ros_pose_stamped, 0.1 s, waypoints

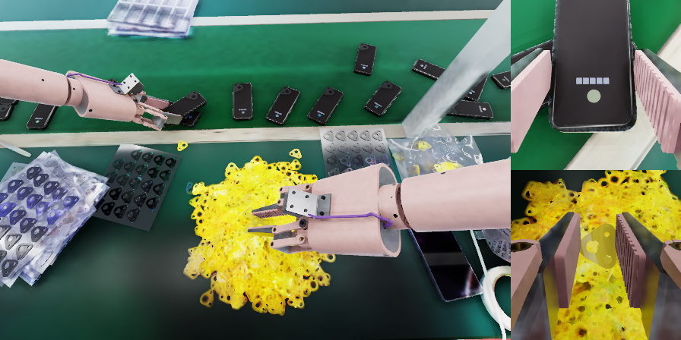R 293 -135 118, 14 64 -76, 98 -22 -1, 20. L 566 57 45, 40 -50 -76, -77 -63 1, 46. Camera 195 -128 497, 44 0 -90, -3 -100 -1
right_pose: {position: {x: 0.2934, y: -0.1350, z: 0.1182}, orientation: {x: -0.734, y: -0.584, z: -0.269, w: 0.220}}
right_gripper: {position: 0.0201}
left_pose: {position: {x: 0.5661, y: 0.0574, z: 0.0446}, orientation: {x: 0.849, y: -0.402, z: 0.309, w: 0.150}}
left_gripper: {position: 0.0461}

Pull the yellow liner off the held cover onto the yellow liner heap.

right_pose: {position: {x: 0.2935, y: -0.1349, z: 0.1184}, orientation: {x: -0.734, y: -0.583, z: -0.270, w: 0.218}}
right_gripper: {position: 0.0150}
left_pose: {position: {x: 0.6517, y: 0.1536, z: 0.0318}, orientation: {x: 0.898, y: -0.255, z: 0.343, w: 0.103}}
left_gripper: {position: 0.0336}
